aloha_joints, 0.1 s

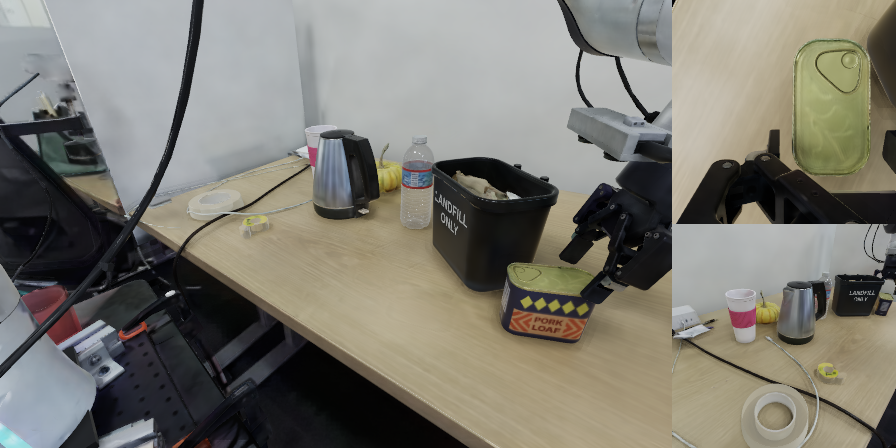R joints -32 48 -4 -75 11 103 17, 552 -348 90, -20 30 -93, 85 53 -1, 76. Camera 121 -400 356, 57 67 -47, 74 -67 -6
[-0.561, 0.836, -0.072, -1.303, 0.197, 1.791, 0.294, 0.86]

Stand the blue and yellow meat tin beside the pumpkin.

[-0.560, 0.810, -0.067, -1.373, 0.200, 1.848, 0.277, 0.85]
